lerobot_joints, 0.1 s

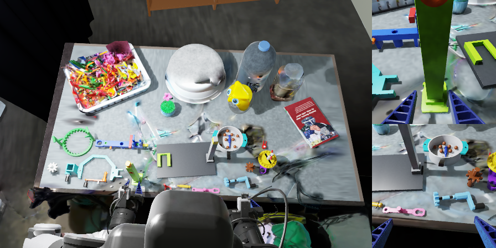R joints 48 -20 14 -143 -8 31 -87, 239 -216 173, 80 13 -59, 13 -99 -3, 103. L joints -14 47 -84 -97 -64 69 -34, 304 206 63, 92 -5 -39, -5 -100 0, 43. Camera 39 -12 1326, 40 0 -91, 5 -100 2
{"right_j1.pos": 48.3, "right_j2.pos": -20.5, "right_j3.pos": 13.8, "right_j4.pos": -142.8, "right_j5.pos": -7.9, "right_j6.pos": 30.7, "right_j7.pos": -87.2, "right_grip.pos": 100, "left_j1.pos": -13.8, "left_j2.pos": 46.8, "left_j3.pos": -83.7, "left_j4.pos": -97.3, "left_j5.pos": -64.2, "left_j6.pos": 68.9, "left_j7.pos": -33.8, "left_grip.pos": 41}

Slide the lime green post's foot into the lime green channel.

{"right_j1.pos": 48.3, "right_j2.pos": -20.5, "right_j3.pos": 13.8, "right_j4.pos": -142.8, "right_j5.pos": -7.9, "right_j6.pos": 30.7, "right_j7.pos": -87.2, "right_grip.pos": 100, "left_j1.pos": -13.8, "left_j2.pos": 45.2, "left_j3.pos": -83.2, "left_j4.pos": -96.1, "left_j5.pos": -63.5, "left_j6.pos": 69.5, "left_j7.pos": -33.4, "left_grip.pos": 40}
